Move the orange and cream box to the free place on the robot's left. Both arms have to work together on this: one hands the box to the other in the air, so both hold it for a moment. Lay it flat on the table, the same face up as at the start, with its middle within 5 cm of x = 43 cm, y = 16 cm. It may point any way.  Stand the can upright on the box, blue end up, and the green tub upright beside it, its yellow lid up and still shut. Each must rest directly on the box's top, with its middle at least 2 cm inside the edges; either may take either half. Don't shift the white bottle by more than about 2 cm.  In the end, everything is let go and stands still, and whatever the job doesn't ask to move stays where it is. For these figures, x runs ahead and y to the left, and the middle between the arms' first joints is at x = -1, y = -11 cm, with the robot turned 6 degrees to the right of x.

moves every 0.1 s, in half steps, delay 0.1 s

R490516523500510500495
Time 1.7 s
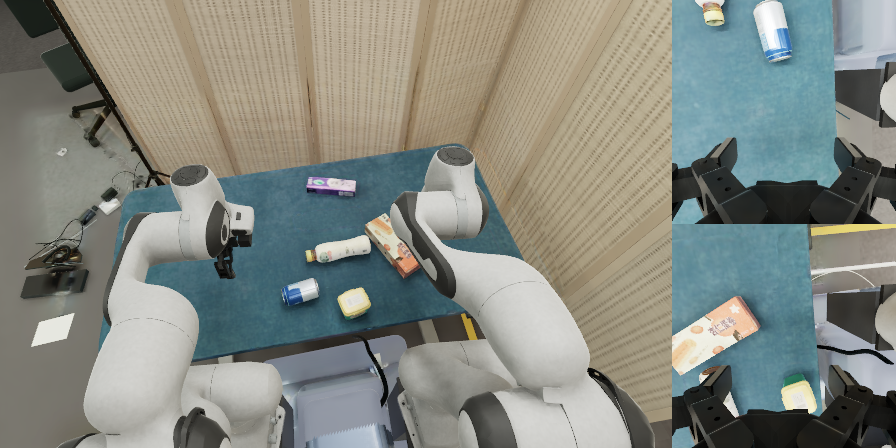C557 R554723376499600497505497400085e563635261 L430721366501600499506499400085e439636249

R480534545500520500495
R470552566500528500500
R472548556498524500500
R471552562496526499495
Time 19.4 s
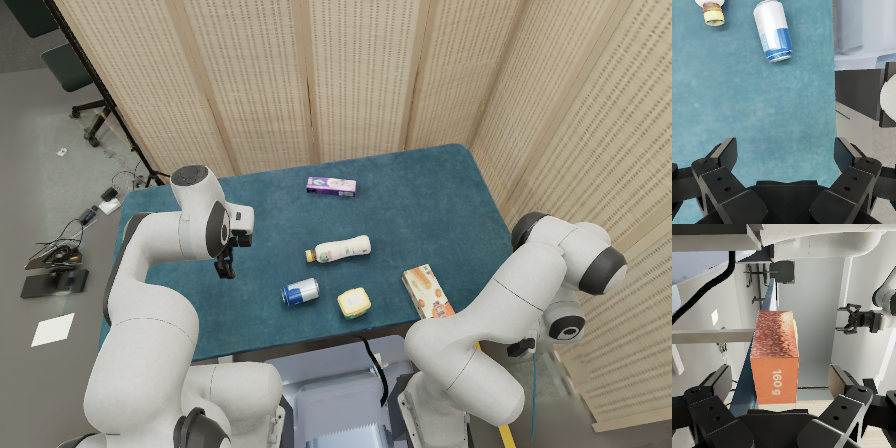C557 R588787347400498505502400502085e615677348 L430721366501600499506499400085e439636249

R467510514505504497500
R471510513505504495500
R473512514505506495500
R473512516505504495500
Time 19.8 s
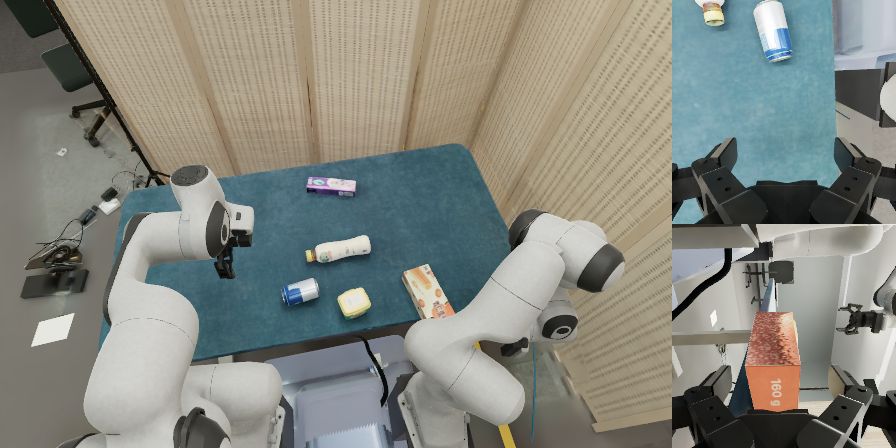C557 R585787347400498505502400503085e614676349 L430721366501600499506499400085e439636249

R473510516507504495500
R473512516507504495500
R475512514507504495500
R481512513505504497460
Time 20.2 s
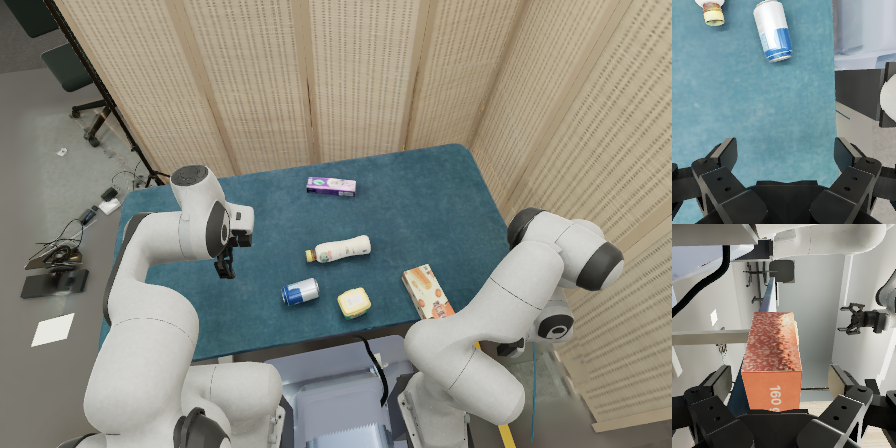C557 R582787347400499506501400503085e613675349 L430721366501600499506499400085e439636249

R485512514505504497460
R491512515505504497460
R494512513507504495460
R494512513507504495460
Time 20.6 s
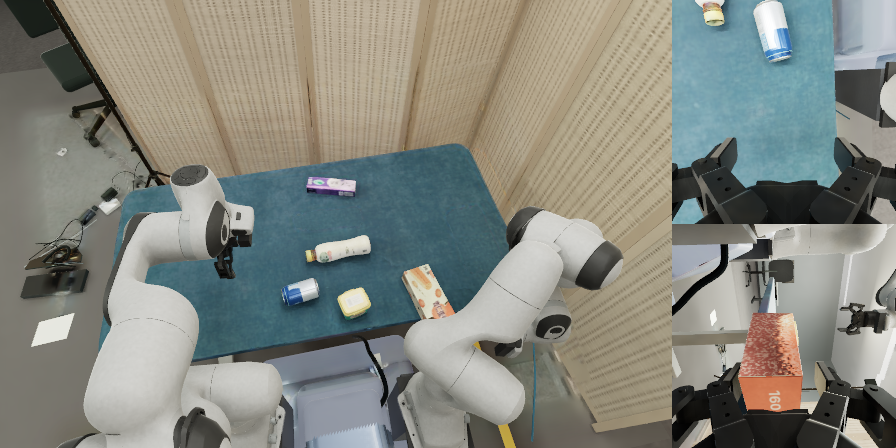C557 R581787347400498506502400503057e613675349 L430721366501600499506499400085e439636249

R494512513507504495460
R494508513505504497460
R494504509502502498460
R497502506502502500461
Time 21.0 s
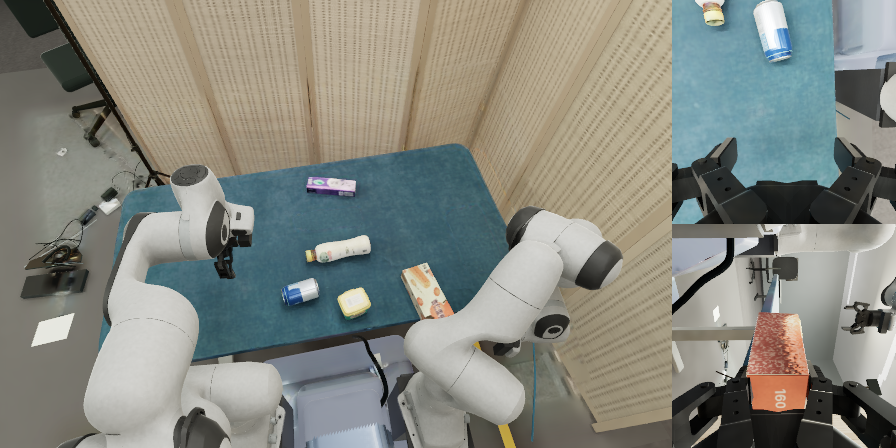C557 R580788349400500507500400501039e613674349 L430721366501600499506499400085e439636249

R500500502500500500461
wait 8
R502470498 L503504505495494493500
R500440498 L506510509490486486500
R500410498 L508514514487480479500
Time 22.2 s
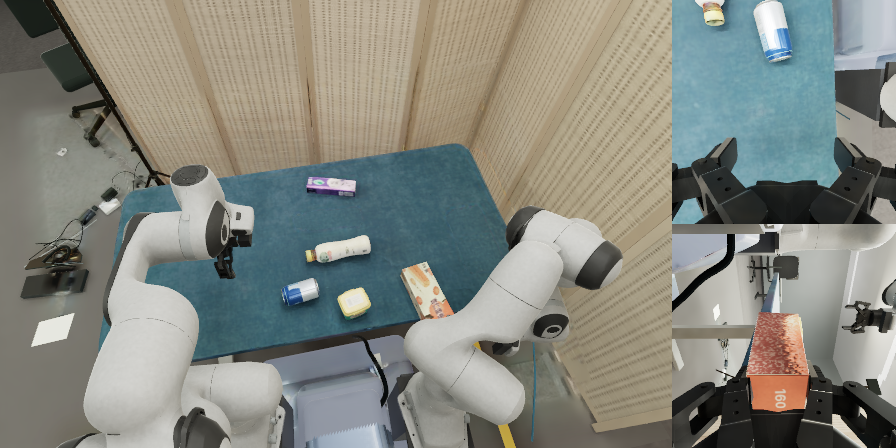C557 R580787349400501508499400500039e612672348 L430721366502600498508498400085e439635250

R501416496 L507512516487482481500
R499402494 L507512517485482481500
R497396491 L509512518481480478500
R494388491 L511512520480478476500
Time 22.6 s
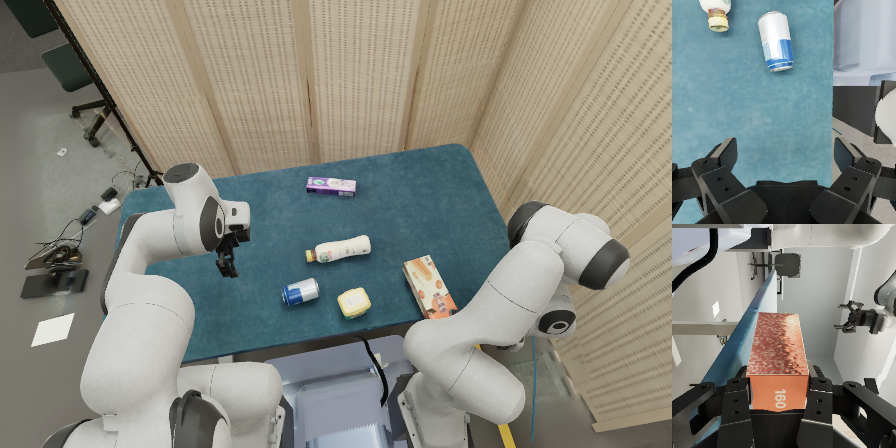C557 R580777350400502509498400499039e608663345 L431723368511599495516493401085e437633255

R494408491 L507508516483482481500
R478410496 L507508517483480479500
R463410502 L509510518482478476500
R450404505497496504490 L511510520480476474500
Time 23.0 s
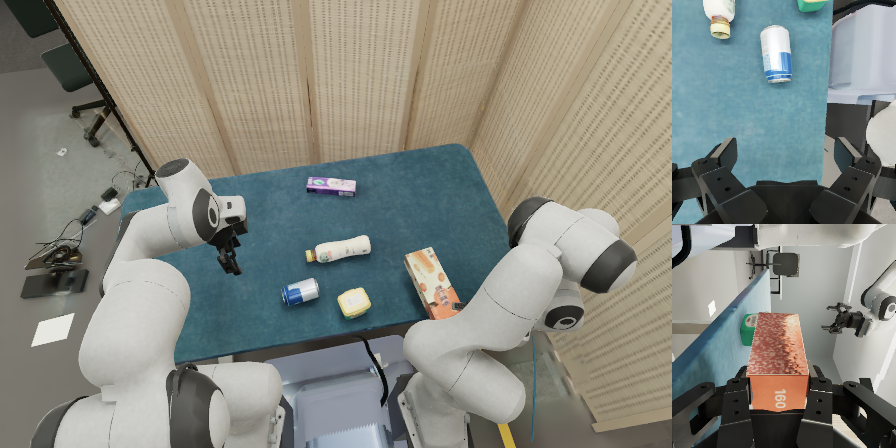C557 R578765351400502509498400499039e603654339 L432725370521597490523485404085e436631262

R461424503497496504490 L505508517483482481500
R449436511 L505508517483482481500
R438448518 L509508518483480479500
R422454527 L511510520482478476500
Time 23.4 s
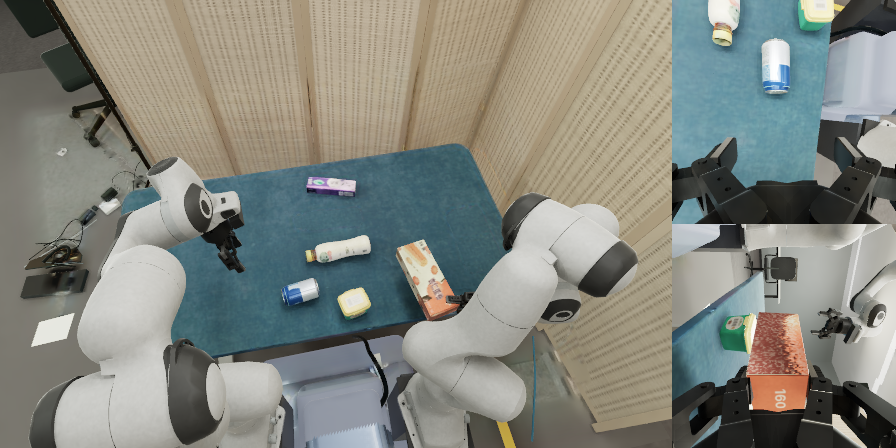C557 R571757353400501506499400498039e596646335 L433727372531594487530477408085e435629268

R437466521 L507508517485482481500
R431476524 L507508517483482479500
R426484530 L509508520482480476500
R416486536 L511508520480478474500
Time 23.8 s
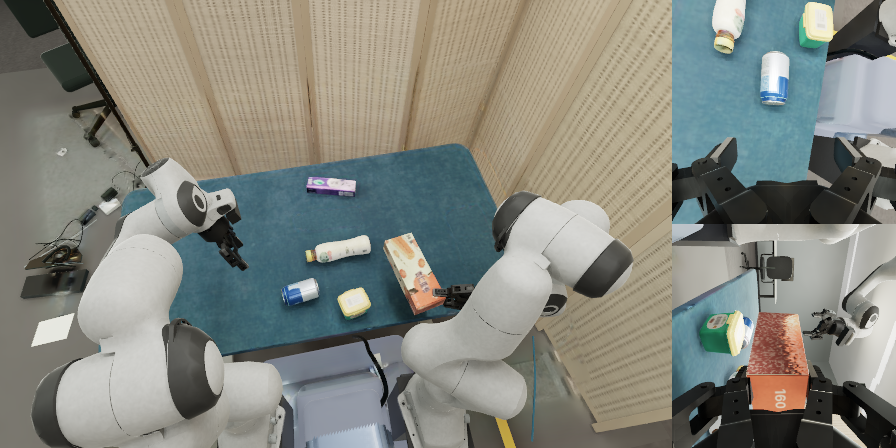C557 R561753357400500507500400499039e590642333 L435729374541590485536469412085e434628274

R432488527 L505508519483484481500
R430488528 L505508519483482481500
R428488530 L508508522483480479500
R418488536 L510508522482478475500
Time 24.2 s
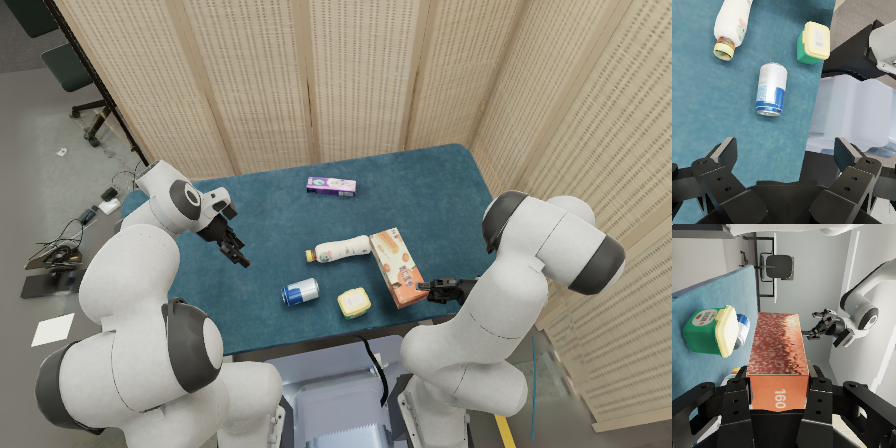C557 R550752361400500507500400499039e585640332 L436730376551585483540460418085e433628280

R436490527 L507506519485484479500
R432490529 L505508519483482479500
R427488532 L506508521483482479500
R418488538 L508510524482478475500
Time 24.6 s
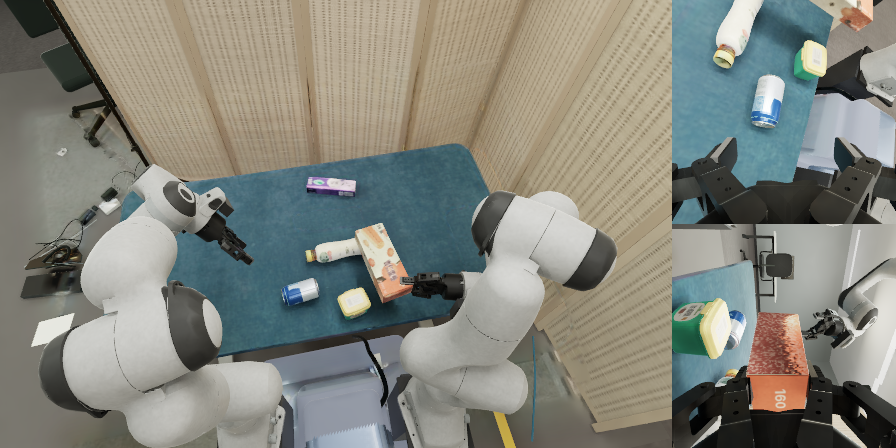C557 R540752364400500507500400499039e581639332 L436732377559579483542452423085e432628285

R434488529 L505508519485484479500
R432488529 L505508519483482479500
R429488532 L506508521484482477500
R420488539 L508508524482478475500
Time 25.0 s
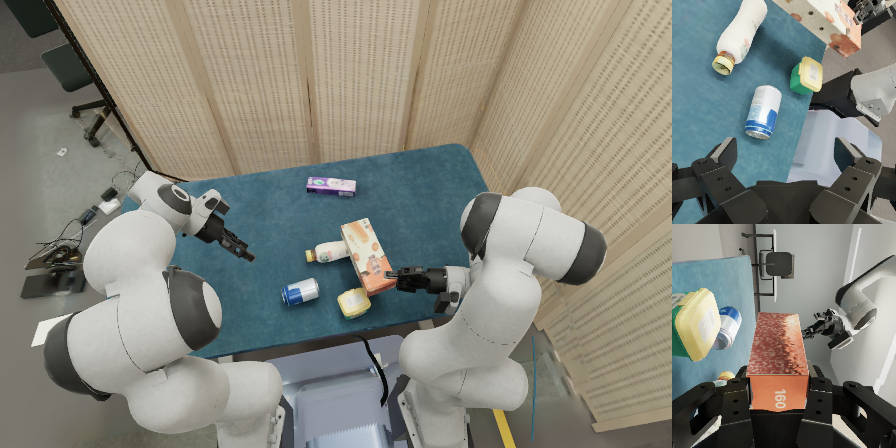C557 R528751369400500507500400499039e576637333 L438734379568571485544443431085e430628292

R436490529 L504506521485484479500
R430490530 L504508521485484479500
R427488534498498500490 L506508523483482479500
R418488540 L508508526482478475500
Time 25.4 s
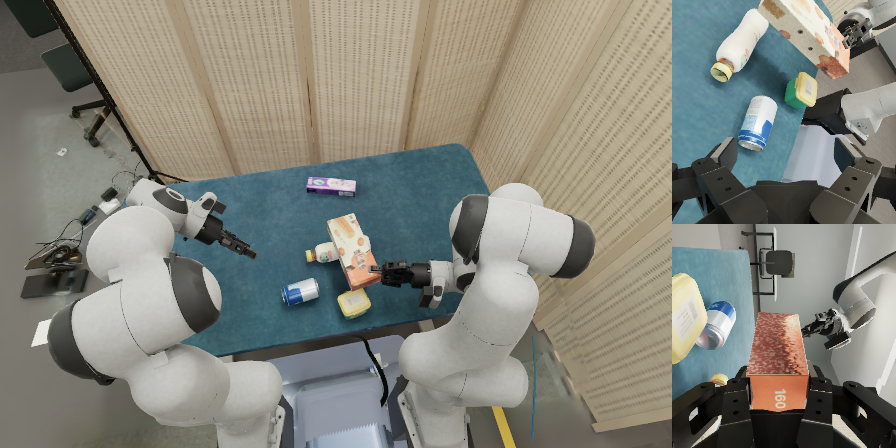C557 R518751373400501507499400499039e572637333 L439735381576564487544435438085e429629297

R436488531 L504508521485482479500
R431488533 L502510521485482479500
R428488540 L504508523484482477500
R418486549 L506508525482480475500
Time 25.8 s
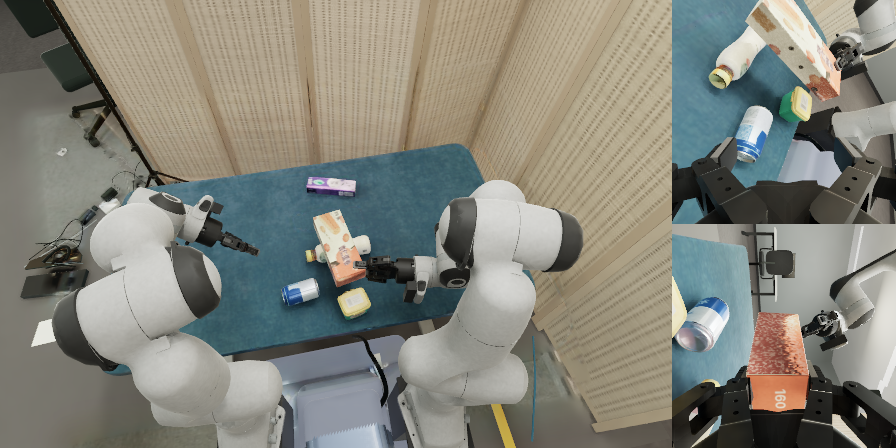C557 R507750376400501507499400499039e567637333 L440737383582556490543427447085e428630302

R434488539 L502506523485484479500
R428488540 L502510523485484479500
R425488544 L502508525484482477500
R414488550 L503508527482478475500
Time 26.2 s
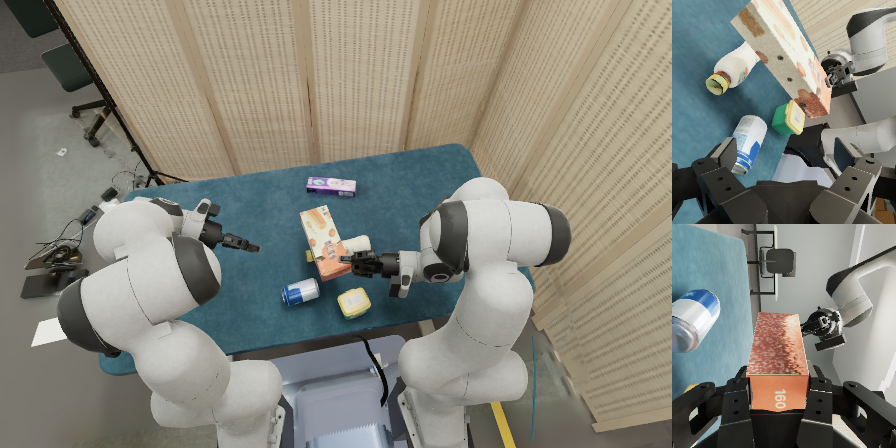C557 R497749380400501507499400499039e563637334 L441738386588548494540420455085e427631307

R430490542 L502508523485482479500
R425492544 L502510523485482479500
R423494547 L502508523486482477500
R418494553 L504508525486480475500
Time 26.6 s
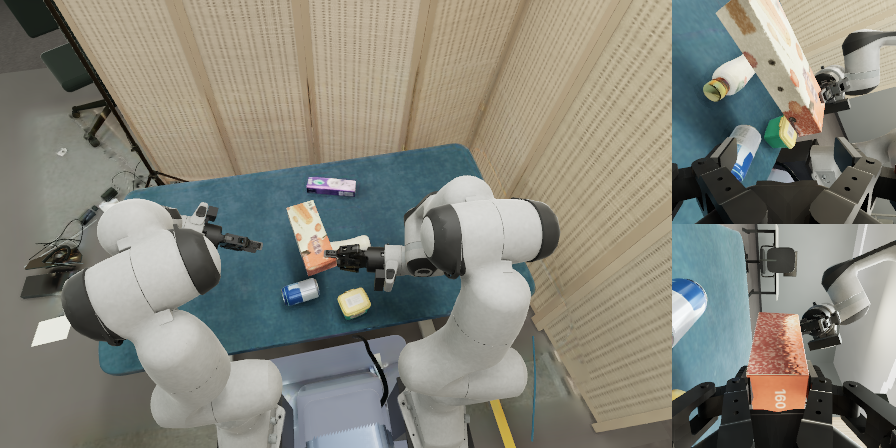C557 R486748384400502506498400499039e559637334 L442740388592539500537414464085e425633312

R427496544 L500508520487484479500
R449500536495498503490 L502512525484478475500
R471504527495498503490 L505514527479474468500
R485504526 L507518532476468461500
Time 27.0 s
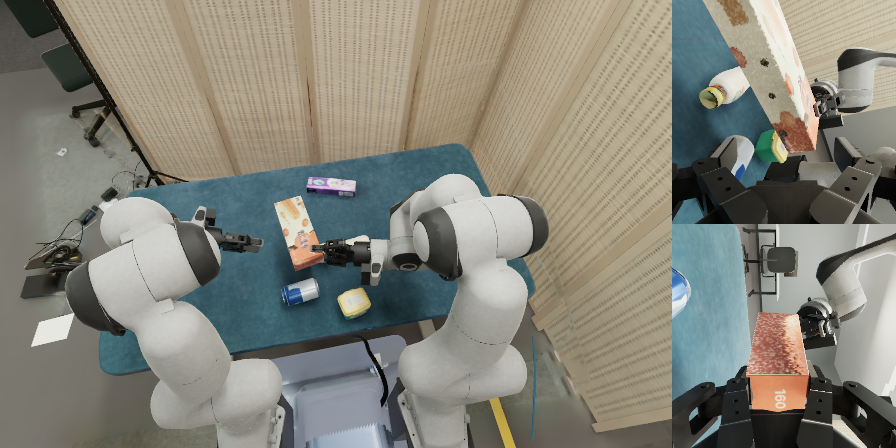C557 R479747387400502505498400499039e557637335 L443741390595531506532410471085e424634316

R492504523 L509524532475466459500
R492502523 L504520523481474470500
R492500521 L504518521482476473500
R493500519 L504512521484478473500
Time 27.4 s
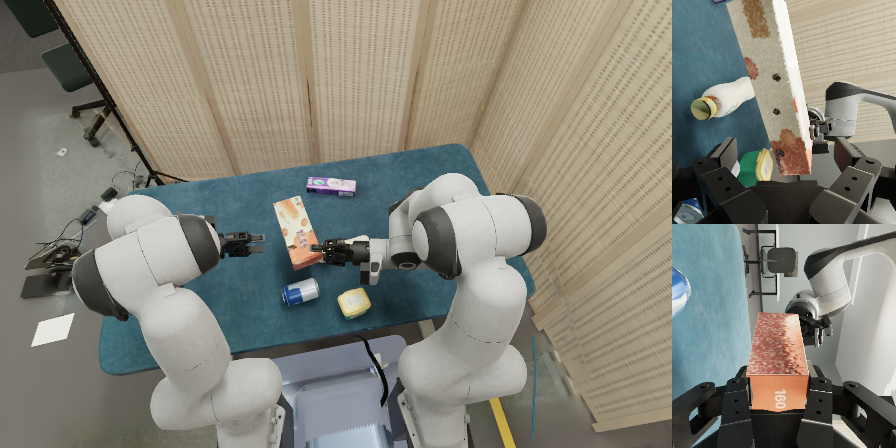C557 R478747388400502505498400500039e557638336 L444745394597517519520403486085e422638323

R494500513 L506506521484478473500
R495500507 L505506515489484480500
L505508515489484480500
R498496498 L505506515489484480500
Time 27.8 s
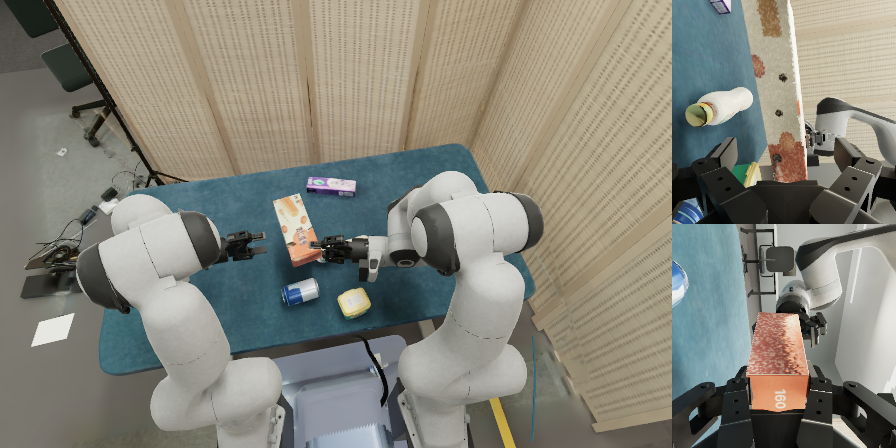C557 R477748391400502505498400501039e557639338 L445746397596510527512401493085e421640326

R501494496 L505506517488482476500
R501494496 L505508517488482476500
R503494496 L504508513491486482500
R503494496 L503506509494492487500
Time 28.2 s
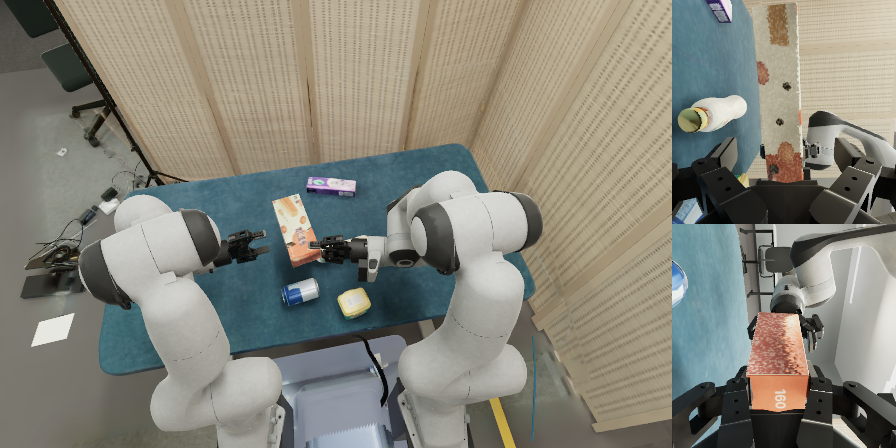C557 R477748390400501505499400501039e557639338 L446748399594503534504400498085e420642328

R503496496 L501500506495494491500
R503496496 L499496506497496491500
R502498498 L499494506497496493500
R502498498 L499494506497498493500
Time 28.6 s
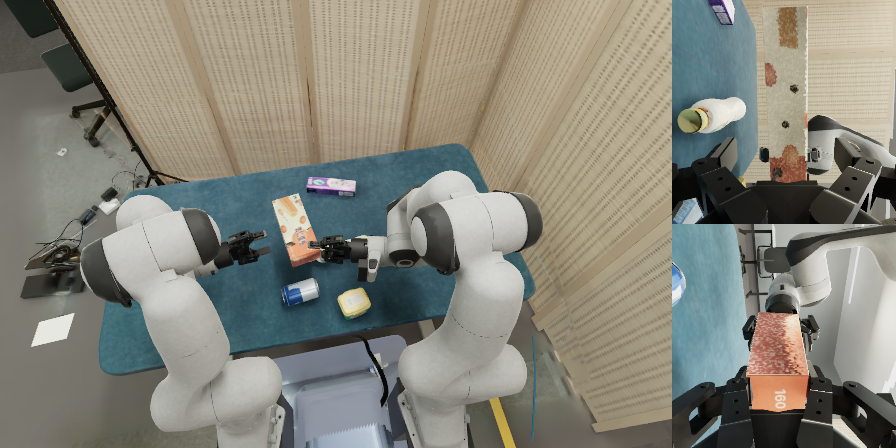C557 R477748390400501505499400501039e557639338 L446748399594502535502400499085e420642329

R502498498 L499498504499498494500
R502498498
R502498498
R502498498
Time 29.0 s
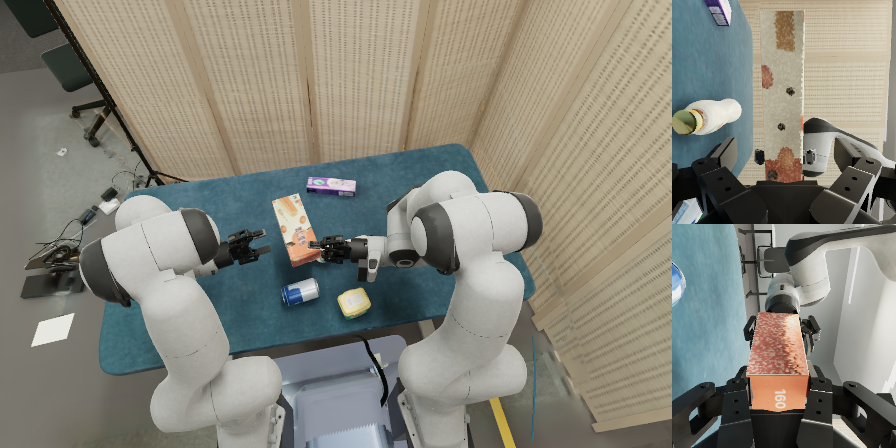C557 R477748390400501505499400501039e557639338 L446747399593500536500400500085e419643330

R502498498
R502498498
R502498498
hold
hold
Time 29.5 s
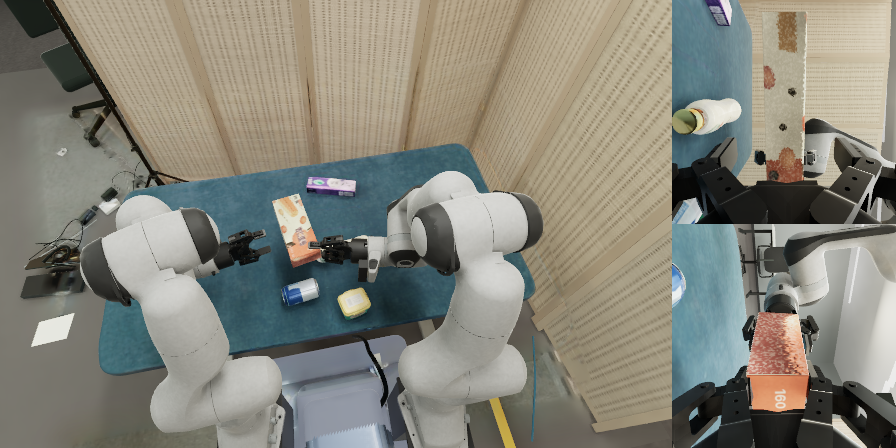C557 R477748390400501505499400501039e557639338 L446748399593499536499400500085e419643330

hold
hold
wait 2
L521502510
L539502521500502502500
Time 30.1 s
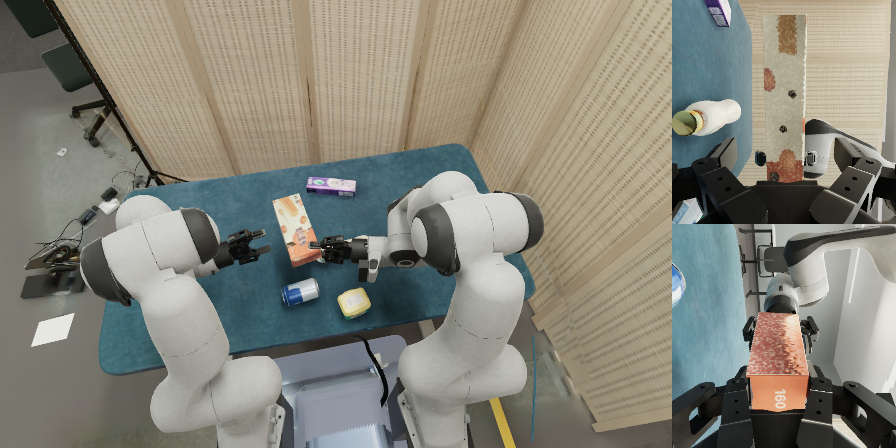C557 R477747390400501505499400501039e557639337 L446747400593499536499400500085e419643330

L552504529
L554508530499504504500
L548512529497504506500
L531514522497502506500
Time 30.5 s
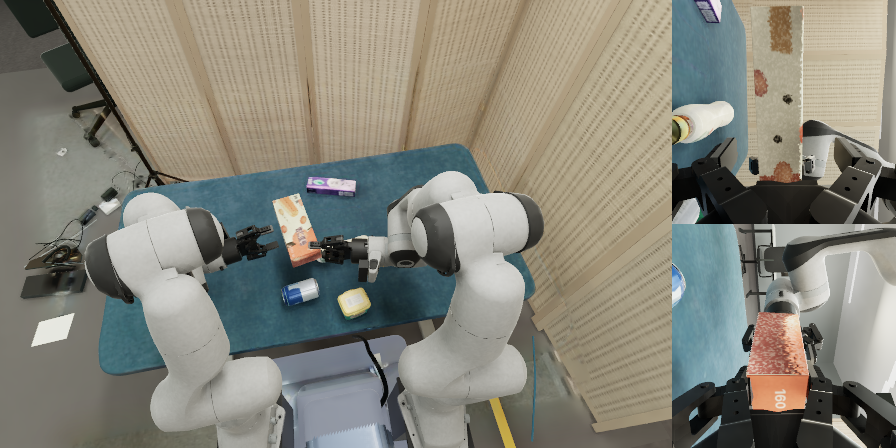C557 R477747390400501505499400501039e557639337 L452746403594497534498400498085e421643331

L523514520495500505500
L517516517495500505500
L517516517495500507500
L519514518495500507500
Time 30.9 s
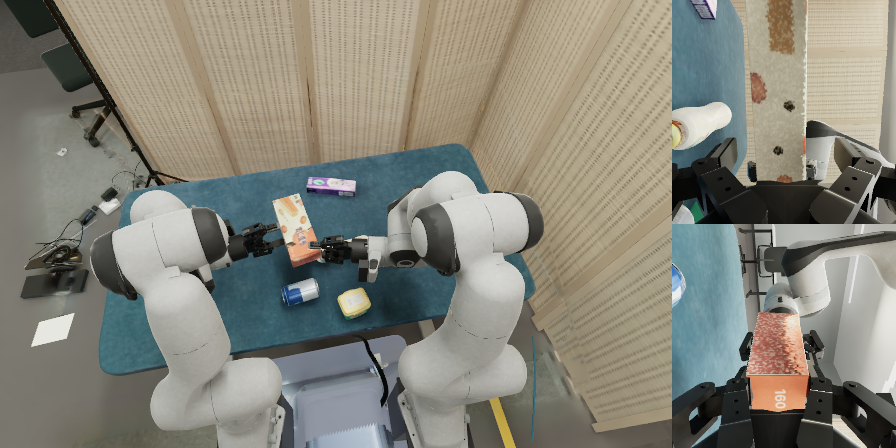C557 R477747390400501505499400501039e557639337 L456746405594497533497400498085e422644332

L519514518495500507500
L519512518495500505500
L518512515495500505500
L512514512493498505460
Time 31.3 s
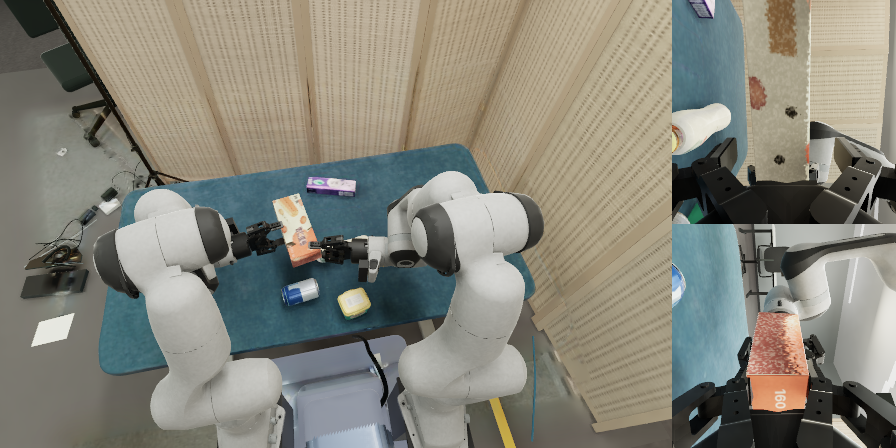C557 R477747390400501505499400501039e557639337 L459746406595496532497400497085e423644333

L508514510493498507460
L505514509493498507460
L503512507495498507460
L503510507495498507460
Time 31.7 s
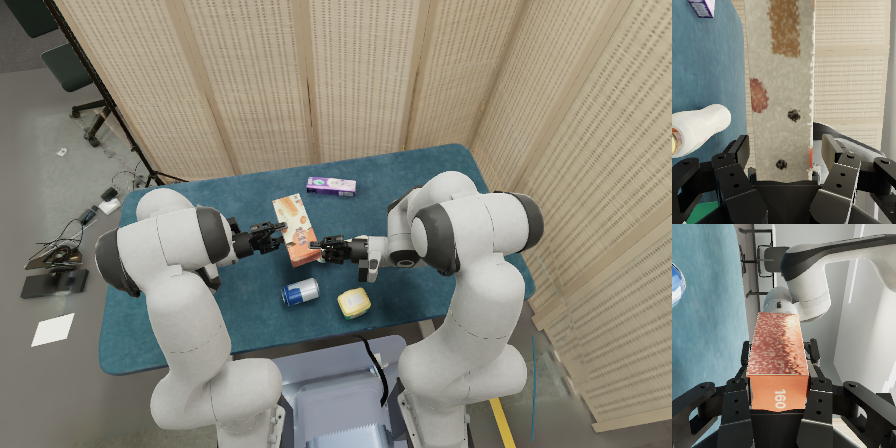C557 R477747390400501505499400500039e557639338 L460747407595497532497400497056e423644333

L503510507495498505460
L503506505495500505460
L502506502495500505461
R496498499 L502506502495500503461
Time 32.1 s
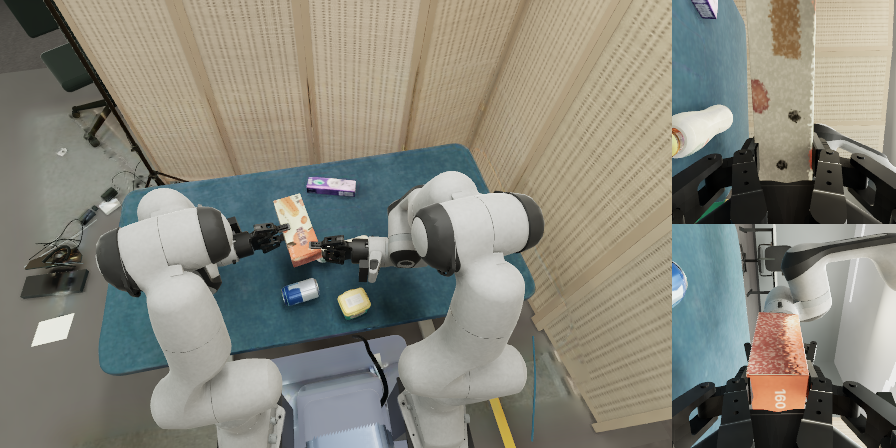C557 R478748390400501506499400501039e557639338 L460748407595498532498400499039e424644333

R496498497 L500506502497498504461
R496498497 L498504500
R496496497 L498504500
R496496497 L498504500
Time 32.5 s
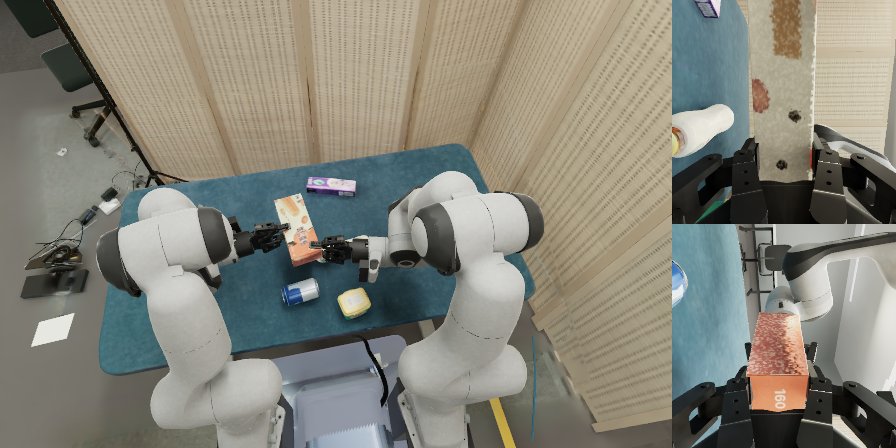C557 R478748390400501506499400501039e557639338 L460748408595499532499400500039e424644333

R496496497 L498504500
R496496497 L498504500
R496498497 L498506500
R496498497 L498506500
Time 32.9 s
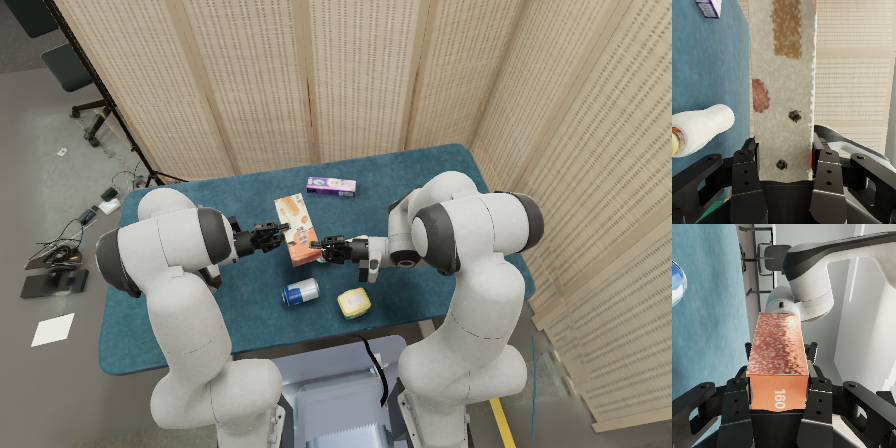C557 R478748390400501506499400501039e557639338 L460747408595499533499400500039e424644333

R496498497 L498506500
R496498497 L498506500
R496496497 L498504500
R496496499 L498504500
R496496499 L500504500
R498496500 L500504500
L500504500
L502506500
L502506500
L502506500
R500498498502498502540 L502506500
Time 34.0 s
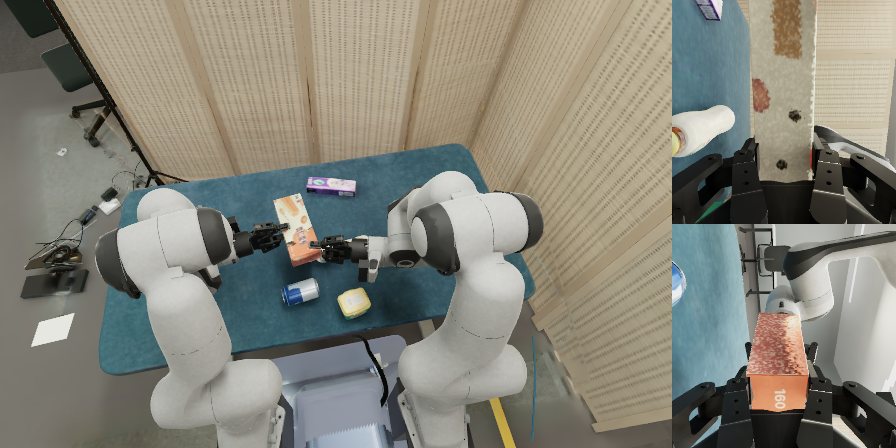C557 R477748390400501506499400501039e557639338 L460747408594500533500400500039e424643332

R500498498502498502540 L502506500
R500498498500500502540 L502506500
R502502498498500500537
R504506501496502499528
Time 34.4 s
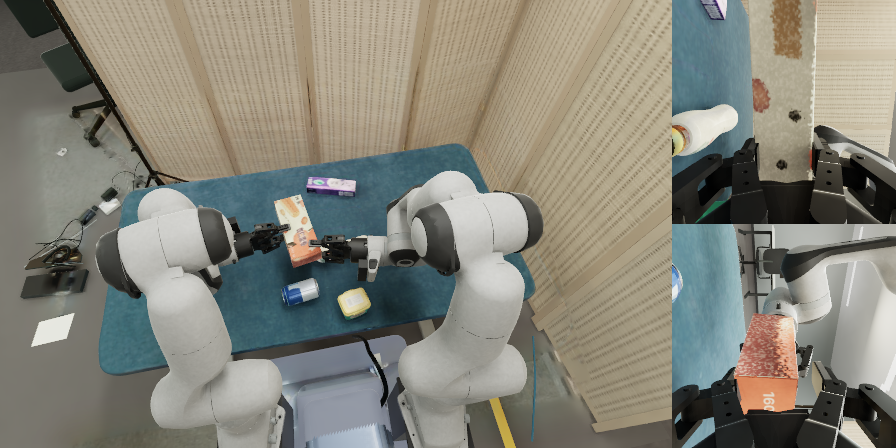C557 R476746390400499504501400498066e557639338 L460749407594502533501400502039e424643333

R508510501496502497519 L500494502
R510514504497504495510 L500490500505502495490
R511516506495504495500 L500486498503504494490
R511516506495504495500 L500484498503504494490
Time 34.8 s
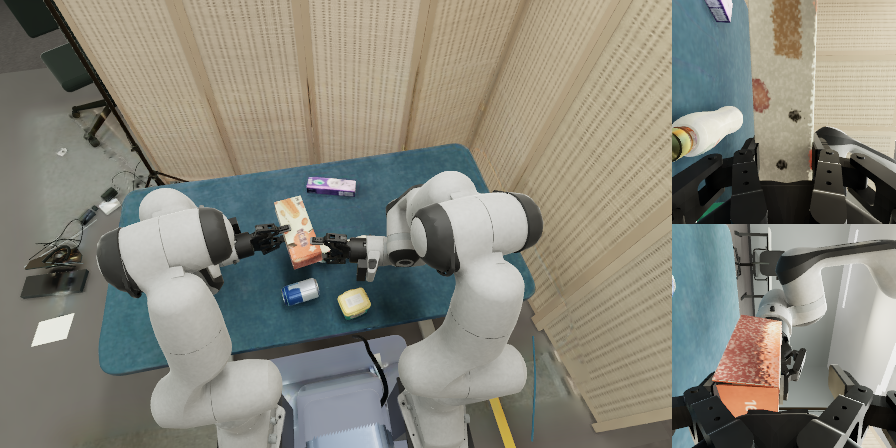C557 R476745389400498503502400498085e557639338 L460750408594503534503400501039e425644333

R511516506495504495500 L500484498503504494490
R509516506497504495500 L501486496501504494490
R505512505 L501488496501502494490
R503506505 L499494494
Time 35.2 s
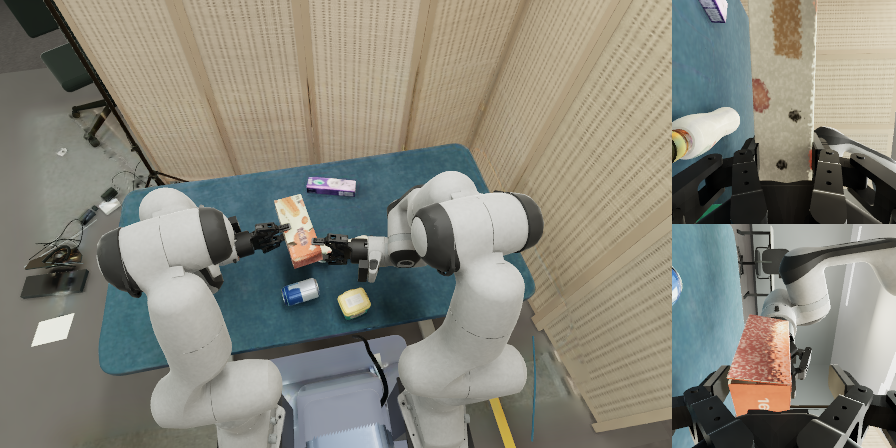C557 R477747390400500505500400500085e557639338 L460749408594501534501400500039e424644333

R499502504 L499496496
L501498496
R528500501 L501500496
R557500500 L503500496
